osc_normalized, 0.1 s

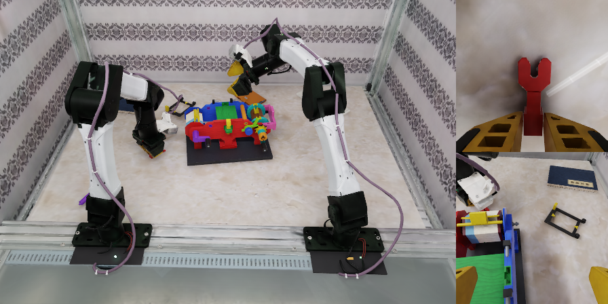R 470 -2 186, 1 85 -52, 100 1 3, 88. L 303 250 18, 1 0 -100, -65 -76 -1, 13. Camera -534 -14 820, 73 2 -69, 2 -100 0

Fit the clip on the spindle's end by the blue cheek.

[0.000, 0.000, 0.000, 0.000, 0.000, 0.000, -0.89, -0.002, 0.009, 0.000, 0.001, -0.003, -0.096, 1.00]
